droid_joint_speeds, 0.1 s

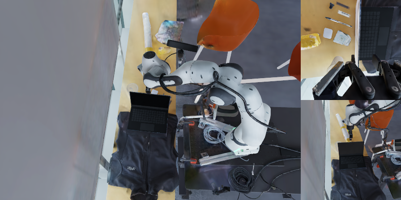R joints -21 32 -6 -96 11 126 -33, 605 -283 268, 0 11 -99, 2 99 11, 44. Camera 528 464 1590, 4 -45 -89, -100 -9 0

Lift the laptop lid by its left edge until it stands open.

done
